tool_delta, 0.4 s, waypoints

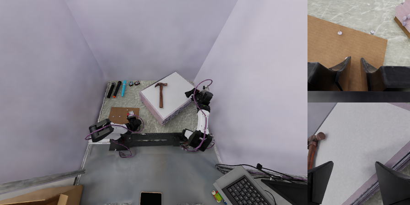R 357 725 520, -18 33 93, 85 52 -2, 87. L -201 936 391, -26 24 94, 96 -5 28, 20. Camera 977, 2 86 51, 100 -3 0

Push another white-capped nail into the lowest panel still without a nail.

R500500500500500500500 L498484502505501505499
